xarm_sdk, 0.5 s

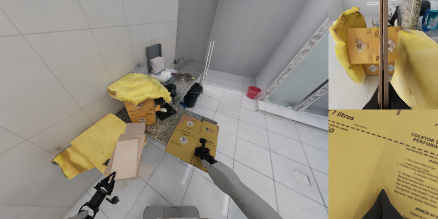R 517 -228 21, 71 -8 -70, -12 -99 0, 0. L 309 365 126, 92 -40 0, 1 1 -100, 7. Base. Camera 155 60 823, 72 0 -70, 0 -100 0
right.set_servo_cartesian([517.2, -227.9, 20.7, -180.0, -45.2, -6.9])
right.set_gripper_position(0)
left.set_servo_cartesian([309.0, 365.1, 126.4, -89.8, 1.0, -113.4])
left.set_gripper_position(70)
base.move(0.0, 0.0, 0.0)

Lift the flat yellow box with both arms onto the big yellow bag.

right.set_servo_cartesian([488.7, -237.5, 20.7, -180.2, -44.0, -6.4])
left.set_servo_cartesian([313.8, 424.5, 131.4, -88.8, 2.5, -108.9])
left.set_gripper_position(0)
